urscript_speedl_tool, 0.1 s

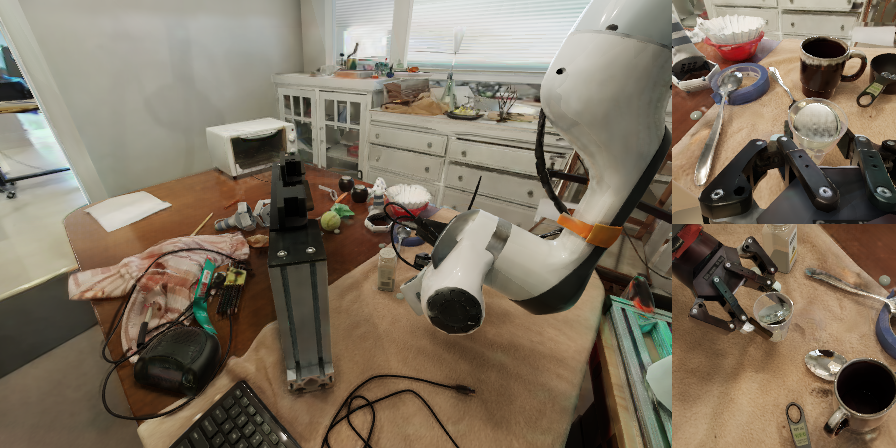R 261 442 546, 32 43 84, 93 4 -37, 47. Camera 511, -1 52 85, 100 1 0

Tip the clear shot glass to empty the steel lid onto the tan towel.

speedl(in_tool([-0.058, 0.036, -0.050, -0.01, -0.04, 0.35]), a=5)
rq_move(234)
